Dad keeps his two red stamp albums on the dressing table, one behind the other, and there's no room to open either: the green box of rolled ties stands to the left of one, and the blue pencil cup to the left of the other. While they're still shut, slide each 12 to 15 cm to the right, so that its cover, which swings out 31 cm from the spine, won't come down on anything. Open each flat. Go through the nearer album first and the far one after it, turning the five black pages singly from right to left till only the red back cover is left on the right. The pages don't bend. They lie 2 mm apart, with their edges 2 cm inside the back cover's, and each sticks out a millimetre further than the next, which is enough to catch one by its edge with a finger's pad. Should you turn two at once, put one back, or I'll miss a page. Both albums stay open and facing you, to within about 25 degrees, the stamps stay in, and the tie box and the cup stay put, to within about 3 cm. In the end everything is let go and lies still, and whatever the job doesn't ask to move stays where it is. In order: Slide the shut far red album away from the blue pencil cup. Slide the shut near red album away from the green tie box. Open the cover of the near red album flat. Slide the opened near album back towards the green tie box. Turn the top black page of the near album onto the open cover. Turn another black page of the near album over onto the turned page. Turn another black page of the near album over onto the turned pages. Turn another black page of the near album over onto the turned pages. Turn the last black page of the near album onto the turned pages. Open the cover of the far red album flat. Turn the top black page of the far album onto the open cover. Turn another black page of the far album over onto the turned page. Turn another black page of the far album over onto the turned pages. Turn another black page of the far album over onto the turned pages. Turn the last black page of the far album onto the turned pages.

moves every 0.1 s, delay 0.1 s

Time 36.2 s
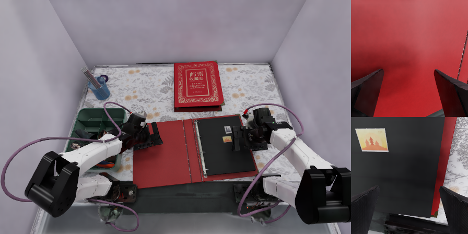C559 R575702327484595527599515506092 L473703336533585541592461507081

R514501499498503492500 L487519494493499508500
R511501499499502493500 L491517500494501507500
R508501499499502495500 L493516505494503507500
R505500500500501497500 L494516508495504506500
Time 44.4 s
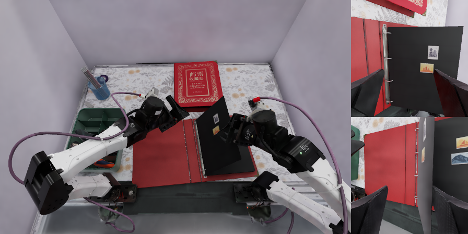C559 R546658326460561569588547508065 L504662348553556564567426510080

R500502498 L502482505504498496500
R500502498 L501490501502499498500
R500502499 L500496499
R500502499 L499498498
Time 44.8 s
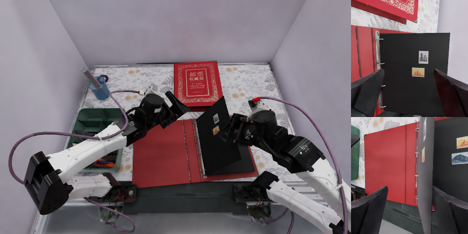C559 R546658326460561569588548508065 L505657350553551568564423509080

R500502499 L499499498
R500502499 L499499498
R500502499
R500502499 L499502499
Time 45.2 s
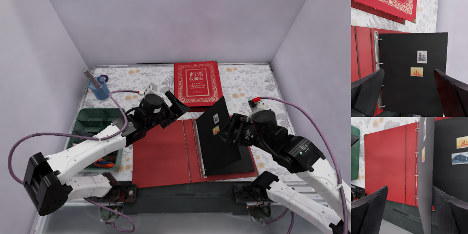C559 R546658326460561569588548508065 L505656350553550568563423508080

R500502499 L499503499
R500502499 L500502499
L500503499
L500502499
L500502499
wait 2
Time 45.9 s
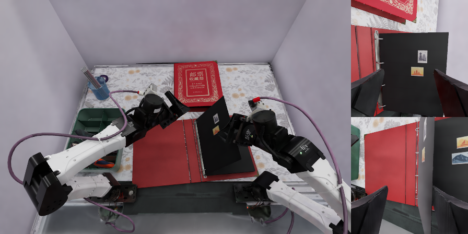C559 R546658326460561569588548508065 L505656350553551568563423508080

hold
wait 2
R491497499500500504495 L500501501
R482492499500501508495 L500501501500501500500
R462485499500502515491
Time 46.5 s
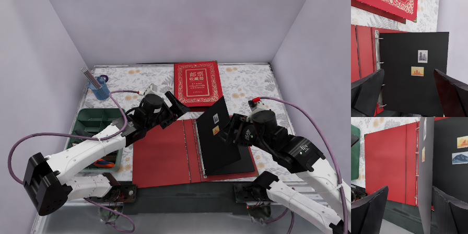C559 R545658326459561568587548509062 L505656349553551568563423508080

R446478502501504520494
R434477506502506522495
R430477510502508523500
R435480512503510521500
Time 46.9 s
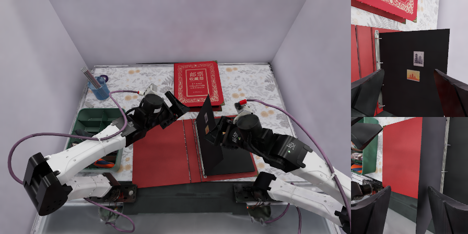C559 R529656322448558563580559511055 L505656349553551568563423508080

R442482512503510519500
R463480512504510515500
R480480512505509512500
R494476512505508510500
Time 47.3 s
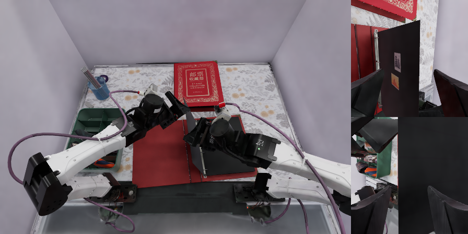C559 R512659323446555563575566507055 L505656349554551567563423508080

R498478510505506508500
R499481507504504506500 L491508500499502502500
R499482506504503506500 L483516498497504504500
R511481506504503505500 L469533494494507508500
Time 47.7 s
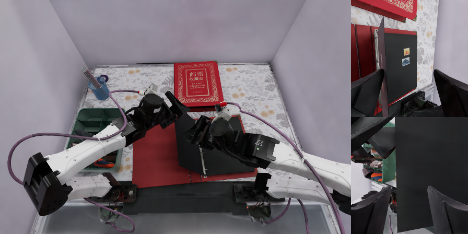C559 R511657324446552566572569505055 L504656350554551567563423508080

R524481506503502504500 L459549486490510512500
R548488506500500500500 L457564476486513517500
R568499505497498494500 L461569471484515519500
R574531498490492482509 L468572467484515520500
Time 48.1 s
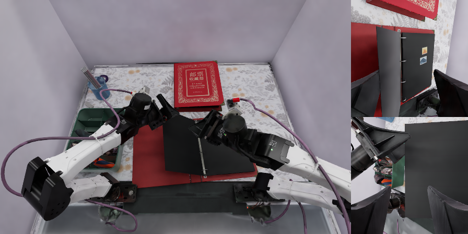C559 R520648328446544572566575504055 L493667351551561561571431510080

R570559489483485472509 L470576467484514520500
R561579481477479465515 L473574468485512518500
R556590477472476463509 L474569470486509516500
R554589473471474465514 L472552471490506514500
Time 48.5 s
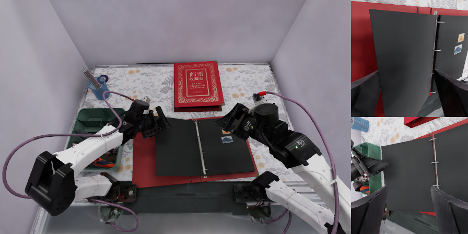C559 R545656333459558570580560496068 L484686345545576547583446509080

R556584473472475467509 L469539472492505513500
R557578474473476469514 L468530473495503513500
R558574476474477470509 L467526474496502513500
R549567479478479475510 L474524477497501511500
